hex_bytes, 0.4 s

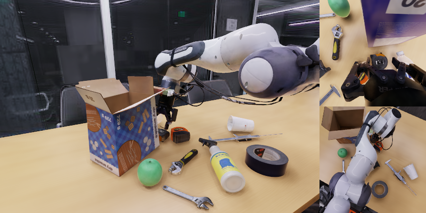R -9 335 743, -28 92 -29, -74 -1 67, 82. Camera 400, -1 30 95, 100 2 0

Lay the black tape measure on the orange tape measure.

7897FC8E8800800800153
